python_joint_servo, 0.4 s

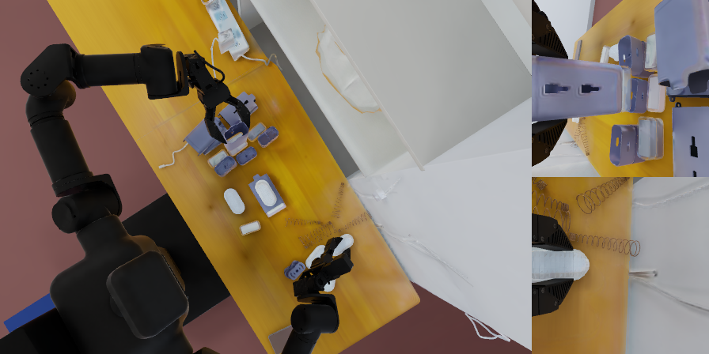R joints -14 -50 21 -115 -87 47 -48, 514 -262 30, 65 4 -76, 6 -100 0, 37. L joints 60 98 58 -108 -120 -16 65, 405 233 193, -4 -82 -57, 99 3 -12, 76. Camera 382 42 1287, 3 3 -100, 85 -53 1
right.servo_j([-0.240, -0.877, 0.359, -2.015, -1.513, 0.826, -0.840])
right.gripper.move(0.037)
left.servo_j([1.055, 1.713, 1.010, -1.890, -2.100, -0.282, 1.128])
left.gripper.move(0.076)

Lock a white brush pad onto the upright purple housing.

right.gripper.move(0.000)
left.servo_j([0.989, 1.748, 1.062, -1.934, -1.428, -0.825, 0.565])
left.gripper.move(0.035)
